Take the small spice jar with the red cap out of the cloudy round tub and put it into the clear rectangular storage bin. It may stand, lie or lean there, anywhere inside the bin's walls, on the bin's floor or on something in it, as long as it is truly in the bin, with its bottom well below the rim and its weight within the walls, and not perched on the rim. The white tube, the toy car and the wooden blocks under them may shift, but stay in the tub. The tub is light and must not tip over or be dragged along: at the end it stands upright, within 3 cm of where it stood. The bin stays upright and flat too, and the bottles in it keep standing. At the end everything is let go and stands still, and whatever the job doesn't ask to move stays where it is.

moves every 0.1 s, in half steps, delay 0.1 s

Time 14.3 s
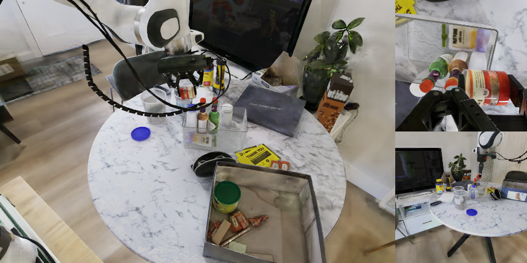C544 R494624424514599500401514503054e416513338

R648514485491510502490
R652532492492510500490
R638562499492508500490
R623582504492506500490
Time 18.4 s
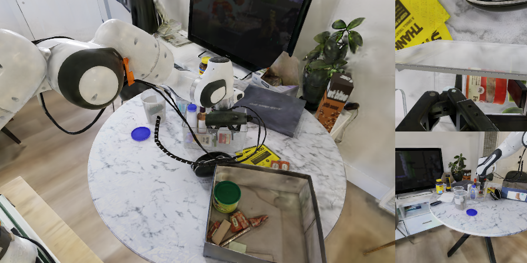C544 R529676418513599493401514510065e440558352

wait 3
R497498497
R497498497
R497498497
R497498497
R496474499
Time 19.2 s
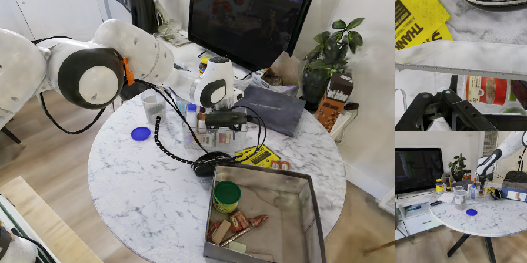C544 R529676418513599493401514510070e440557352

R496448499
R496410501
R494380501
R489362495
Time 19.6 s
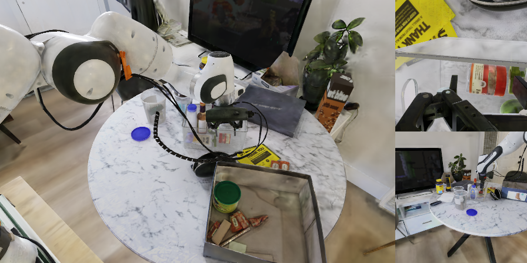C544 R530670419515599494402515510070e439553351

R483356492497500505500
R480374491496498507500
R478392490496498507500
R479436493497496505500
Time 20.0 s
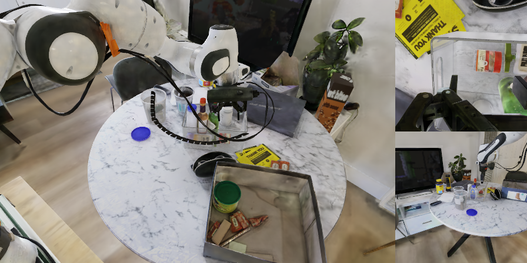C544 R531649419515599495402515512070e437542348

R481472493495496505500
R483498496495494505500
R484508496495494505500
R488508499497496505500
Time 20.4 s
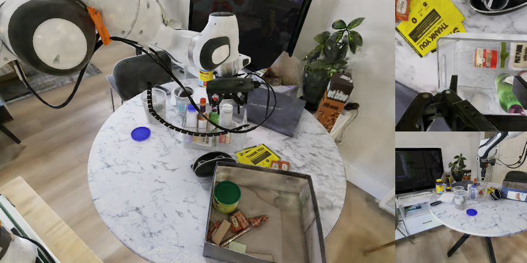C544 R530642418514599494402515512070e435537347

R489504501497496503500
R493500502497496503500
R495500503
hold
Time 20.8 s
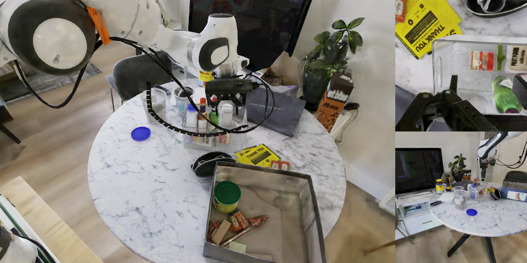C544 R528643418513599493402514511070e435537347

R503498503
R505496503
R505496503
R505498503
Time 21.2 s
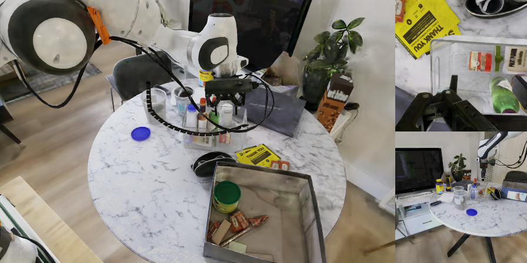C544 R528643418513599492401513510070e435537347

R505500503
R504504501
R504504501
R502506500
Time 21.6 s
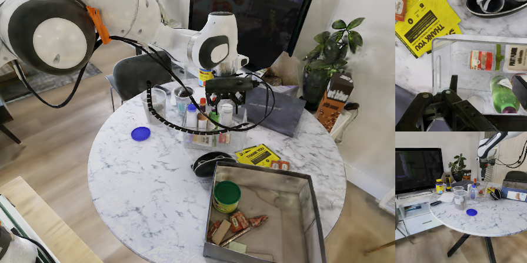C544 R528642418513599492401513510070e435537347

R502506500
R501506502
R501506502
R501504502
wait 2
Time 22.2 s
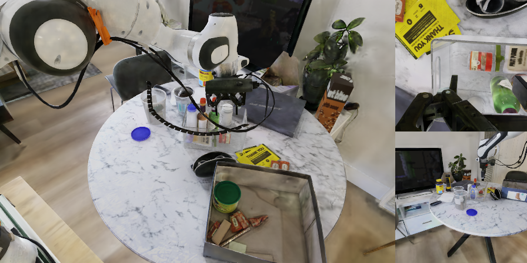C544 R528643418512599492401513510070e435538347

hold
hold
hold
hold
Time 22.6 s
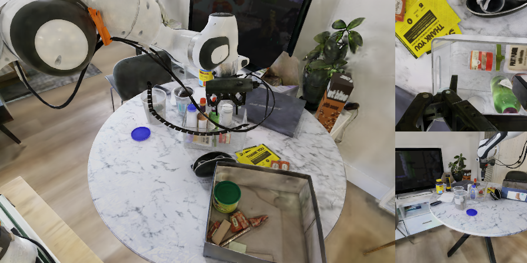C544 R528643418513599493401513510070e435538347

hold
hold
hold
hold
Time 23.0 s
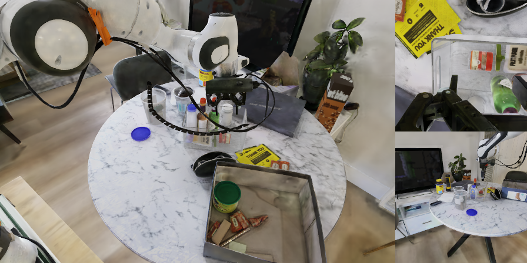C544 R528643418513599493401513510070e435538347

hold
hold
hold
hold
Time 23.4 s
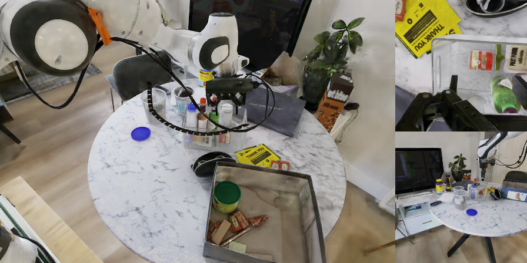C544 R528643418513599493401513510070e435538347

done
